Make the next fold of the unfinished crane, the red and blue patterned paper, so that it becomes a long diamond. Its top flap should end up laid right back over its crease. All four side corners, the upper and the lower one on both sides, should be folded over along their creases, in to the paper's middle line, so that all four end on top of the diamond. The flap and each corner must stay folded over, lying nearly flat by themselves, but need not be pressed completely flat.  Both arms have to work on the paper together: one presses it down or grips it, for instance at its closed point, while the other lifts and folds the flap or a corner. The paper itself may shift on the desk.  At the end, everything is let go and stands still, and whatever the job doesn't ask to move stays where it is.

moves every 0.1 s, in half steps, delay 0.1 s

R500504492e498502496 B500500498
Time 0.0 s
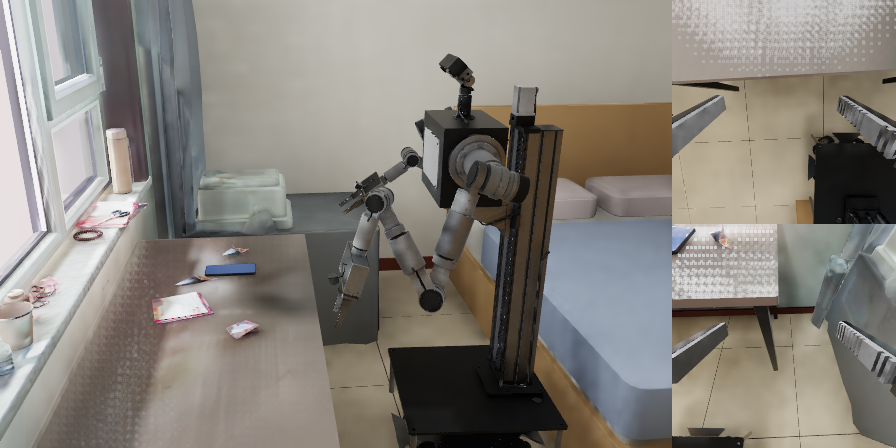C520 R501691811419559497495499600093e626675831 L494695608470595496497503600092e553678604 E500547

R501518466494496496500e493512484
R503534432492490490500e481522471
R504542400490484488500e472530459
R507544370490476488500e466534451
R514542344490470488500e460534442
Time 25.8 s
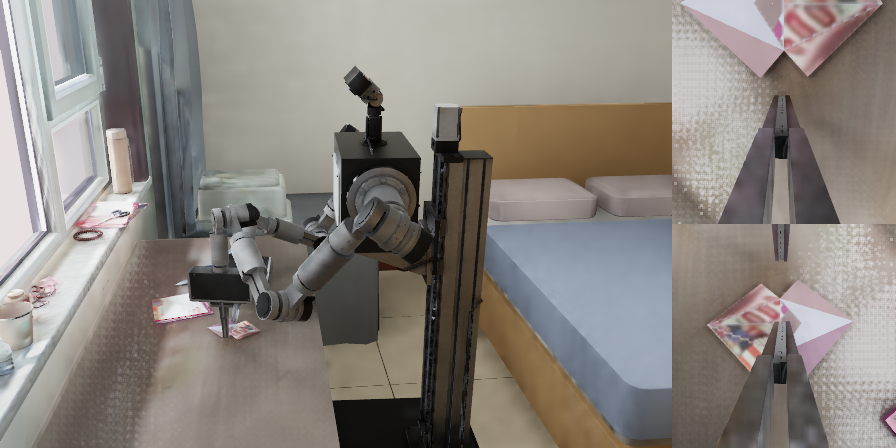C520 R425708629489572431401498513000e483685721 L423708610501600501599499488000e459660559 E500547

L500504502
R500500498 L500504502e511508512
L500504500e513510513
R500500498 L502504500
L500504500
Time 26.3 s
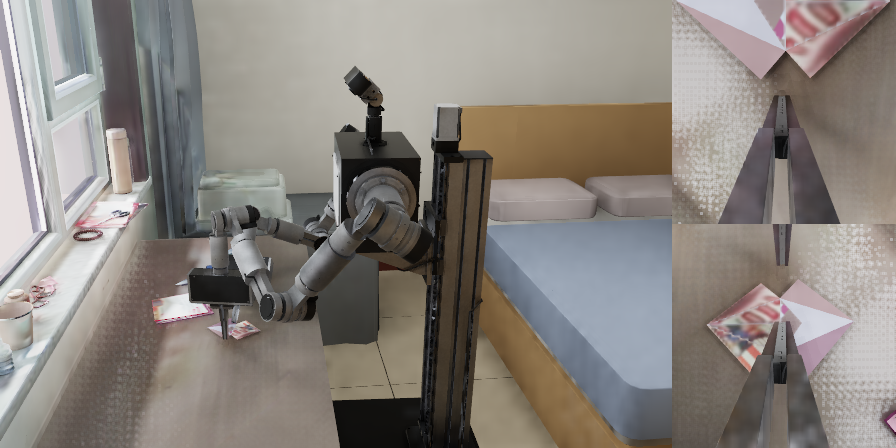C520 R425708629489572431401498513000e483685721 L423709610501600501599499488000e461661560 E500547

L500504500
R498500498 L500504502
L500504500
hold
Le508504510
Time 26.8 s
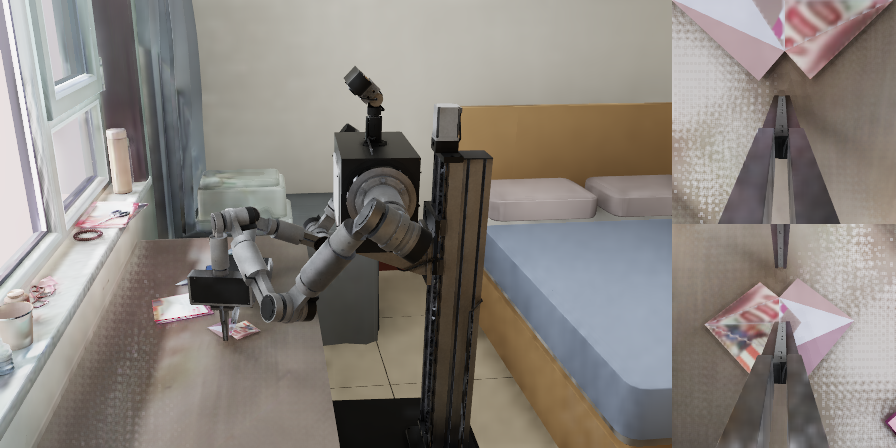C520 R425709629489572431401498513000e483685721 L423710610501600501599499488000e461662561 E500547

Le508504510
hold
hold
hold
R504500500500498500531 L504504504500498500531
R508502498500494500531 L510510508500496500531
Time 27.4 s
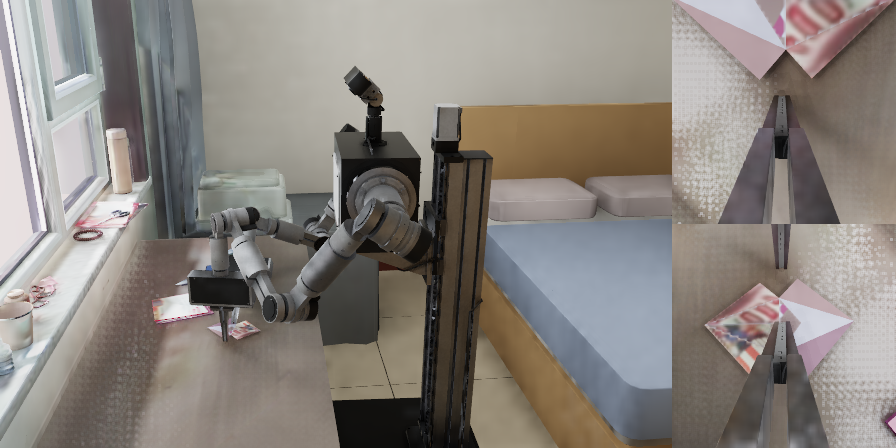C520 R425709629489571431401498513004e483685721 L423710610501600501599499488004e462663561 E500547

R504508500500496500524 L508510508500498500523
R500512500500500498511 L502510508500500500510
R500512500 L502506510
R500512500 L502502510
R500506500 L502500510
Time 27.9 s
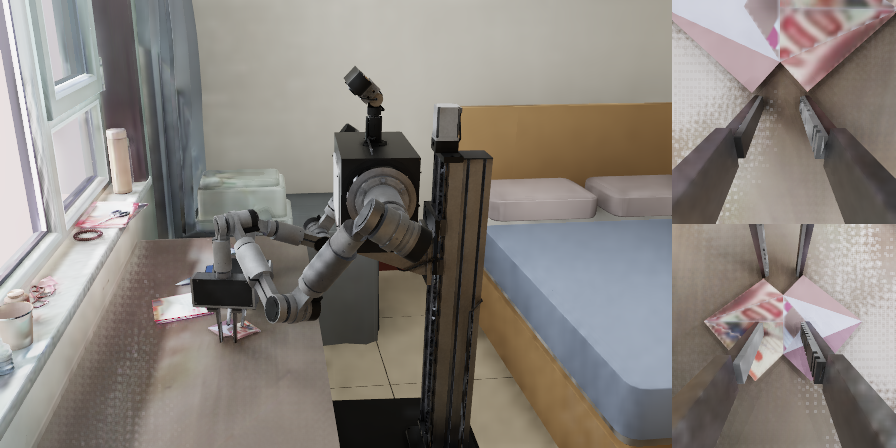C520 R426710628491571430401498511032e483685721 L424713612501600501599499490030e464664562 E500547

L502500510e511502518
L500498508518500499500e518522493
L502498506534500497500
L502498502538500496500
L502498502538498496500
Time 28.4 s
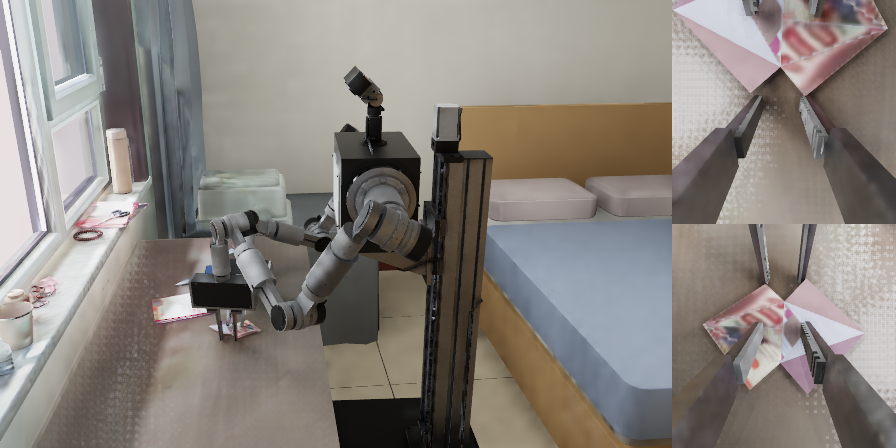C520 R426710628491571430401498511032e483685721 L424712614502598521599500489030e468669559 E500547

L502498502536498496500
L500496500536500496500
L502496504538500496500
L502496506538500496500
L502498508532500495500
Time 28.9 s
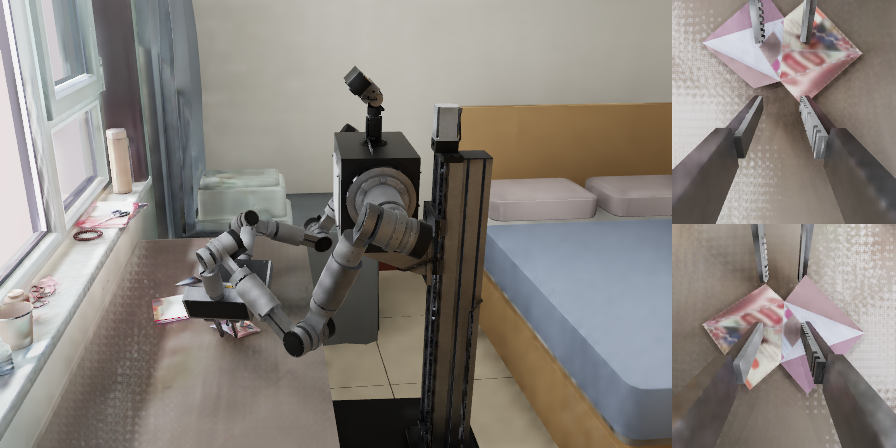C520 R426710628491571430401498511032e483686721 L424710616506586551599500489030e475676550 E500547

L501496512528498495500
L503496516516498499500
L503496514
L501496516
L501494518
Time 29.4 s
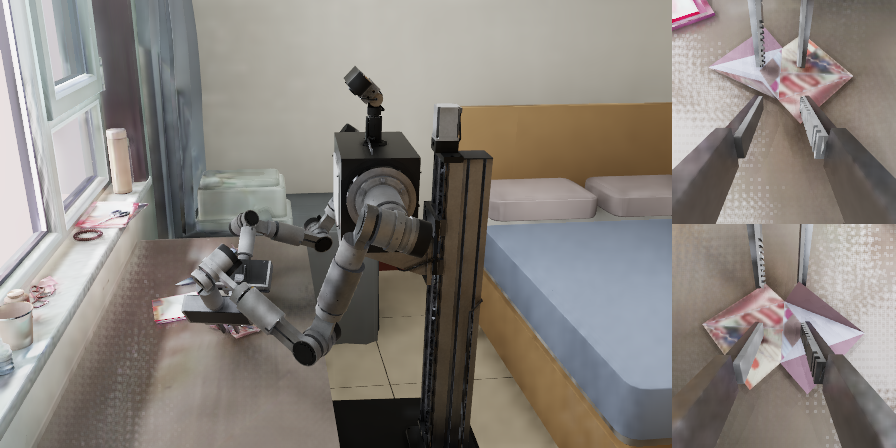C520 R426710628491571430401498511032e483686721 L425709620507576565599500489030e479679548 E500547

L501496520
L501498520
L501504516
L499508514
L500510508
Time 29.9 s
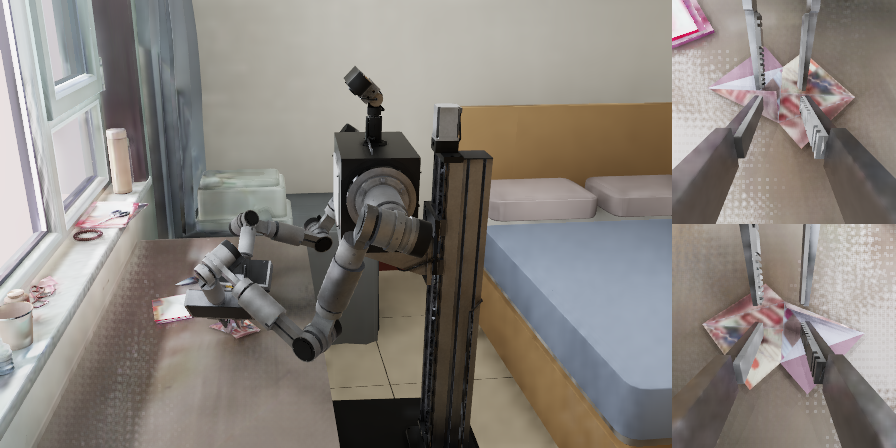C520 R426710628491571430401498511032e483686721 L426708625507576565599500489030e479679551 E500547

L500512502
L500512500
L500510500
R502490502510500500500 L500506500
R502478506518500499500 L500504500
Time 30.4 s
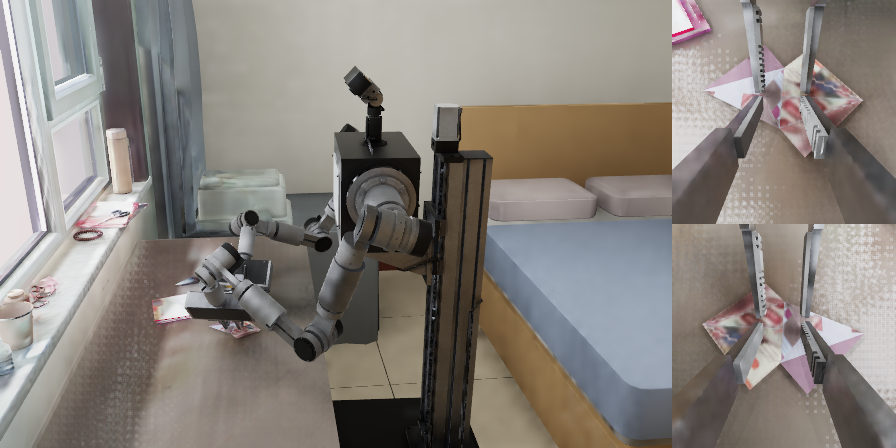C520 R426710629491572431401498511032e483685721 L425710626507575565599500489030e480679552 E500547

R500472506520500499500
R498482502512500501500
R500488510510500500500
R503488522516500497500
R503486524518500497500
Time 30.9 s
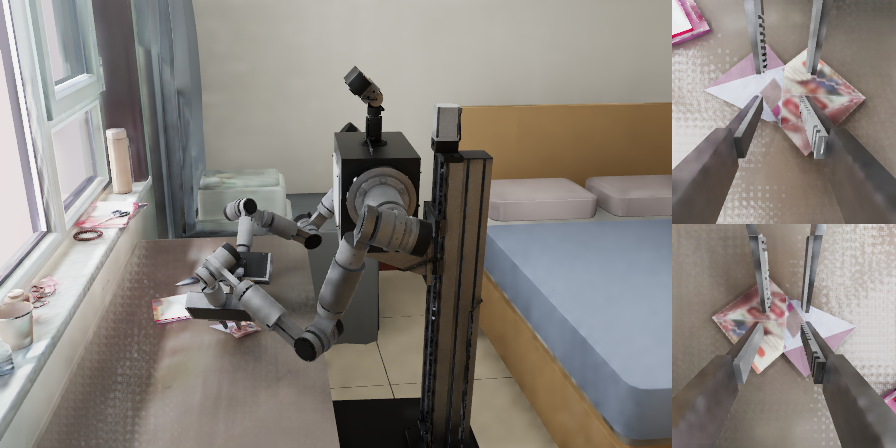C520 R427707633493583445401499511032e474681717 L425710626507575565599501489030e480679552 E500547

R499488516514500501500
R501494516516498499500
R501496518518500497500
R501494518518500499500
R501496516516500499500
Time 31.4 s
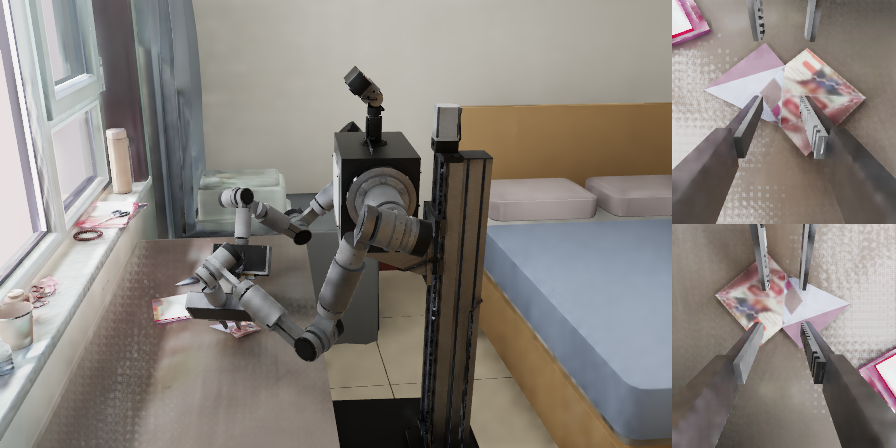C520 R427705637494590458401499510032e467676714 L425710626506575565599501489030e480679552 E500547

R501498514516500499500
R501498514520500499500
R499498512520500499500
R500498508514500499500
R500498510520500497500
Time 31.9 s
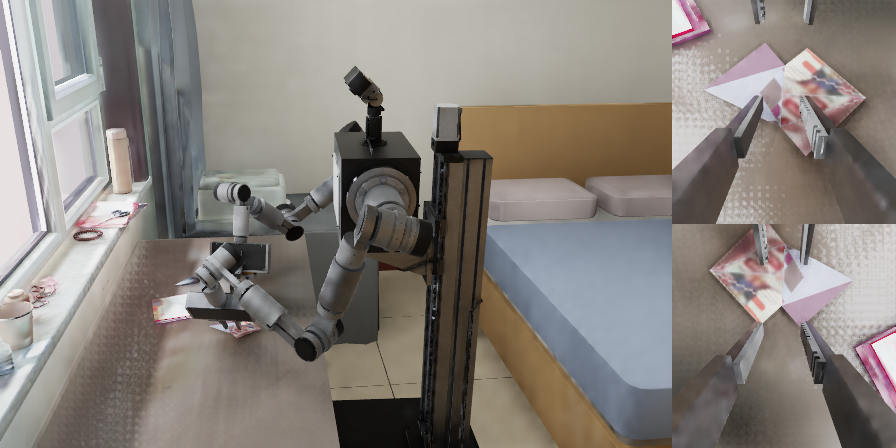C520 R427705641496596474401498510032e461670709 L425710626506575566599501489030e480679552 E500547

R502500510530500497500
R502500506520500499500
R500500502520500499500
R500504502528500497500
R502504498516498499500e504484460
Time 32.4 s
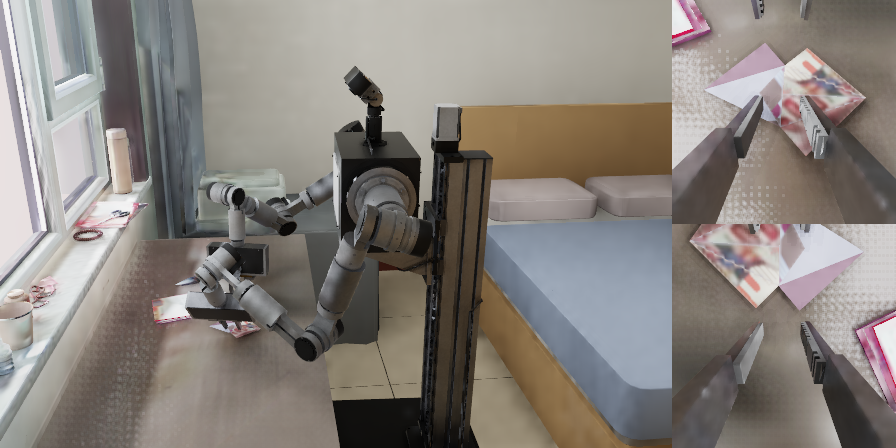C520 R427706644498600497401499511032e456664701 L425710626506575566599501489030e480679552 E500547

R500504498e513504483
R502504498
R500504498
R500504498
R500504500
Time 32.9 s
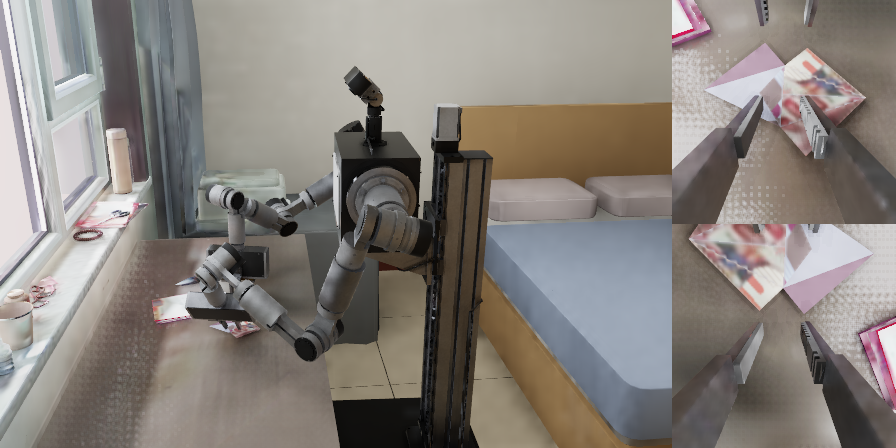C520 R428707643499600501400498510032e457663696 L425710626506575566599501489030e480679552 E500547

R500504500
R500504498e513506489
R500504500e515508487
R500504498
R500504498
